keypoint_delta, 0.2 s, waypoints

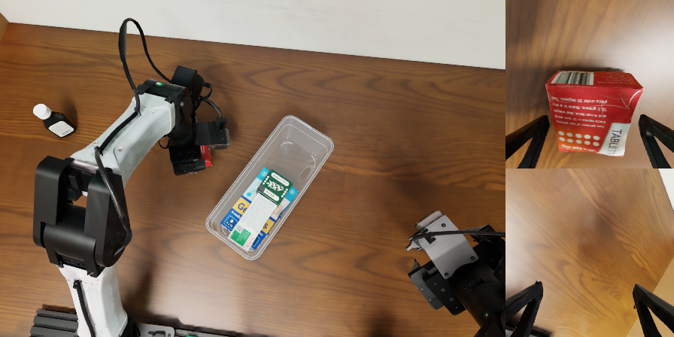R 309 547 39, 17 86 48, 75 -43 50, 87. L -158 730 282, -1 100 -2, 18 -1 -98, 88. Camera 761, -1 95 31, 100 1 0

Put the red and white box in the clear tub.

R500500500496502498503498502 L501511501499499492498502501
